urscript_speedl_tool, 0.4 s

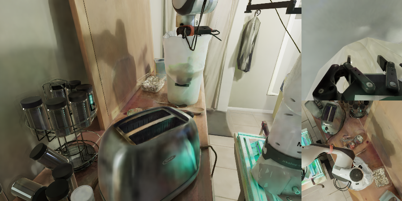R 154 217 858, 0 100 0, -97 0 -24, 67. Camera 406, -1 43 90, 100 3 0

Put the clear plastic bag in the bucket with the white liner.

speedl(in_tool([-0.002, -0.001, 0.001, 0.00, 0.00, 0.00]), a=5)
rq_move(0)
